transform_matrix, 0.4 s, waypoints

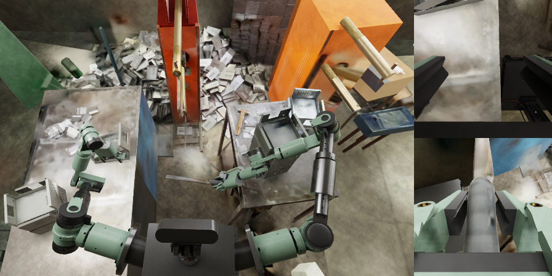R 328 -96 122, 9 55 -83, 97 -24 -6, 31. L 410 454 184, 1 0 -100, 0 -100 0, 75. Camera -104 -48 1385, 49 1 -87, 3 -100 1
right matrix: 0.234 0.968 0.089 0.328 0.798 -0.243 0.552 -0.096 0.556 -0.058 -0.829 0.122; gripper: 0.031
left matrix: 1.000 -0.001 0.009 0.410 0.000 -1.000 -0.005 0.454 0.009 0.005 -1.000 0.184; gripper: 0.075

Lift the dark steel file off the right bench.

right matrix: 0.251 0.964 0.092 0.327 0.795 -0.259 0.548 -0.083 0.552 -0.065 -0.831 0.127; gripper: 0.000
